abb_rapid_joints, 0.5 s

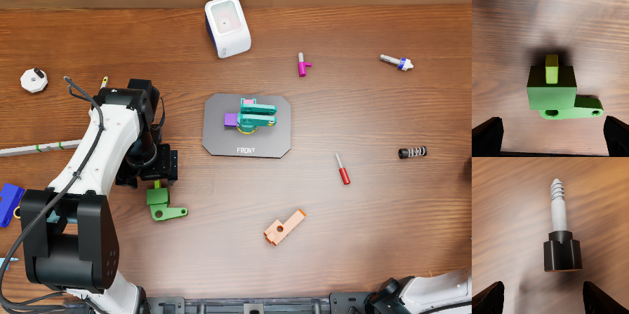R joints -48 103 58 -15 -12 -17, 311 -535 51, 49 -24 -84, -46 -89 -1, 56. L joints -5 104 74 -75 2 -11, 265 213 82, -26 -1 -97, 7 -100 -1, 72. Camera 49 44 896, 31 -1 -95, -2 -100 0
T_ROB_R: MoveAbsJ [-47.6,103.2,57.8,-14.6,-11.7,-17.4], vmax, fine, tool0;
T_ROB_R: g_MoveTo 56.4;
T_ROB_L: MoveAbsJ [-5.5,104.1,74.4,-75.1,2.3,-10.9], vmax, fine, tool0;
T_ROB_L: g_MoveTo 72.4;

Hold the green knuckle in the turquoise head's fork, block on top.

T_ROB_R: MoveAbsJ [-51.0,100.4,55.0,-12.0,-14.8,-20.4], vmax, fine, tool0;
T_ROB_R: g_MoveTo 57.6;
T_ROB_L: g_MoveTo 72.6;
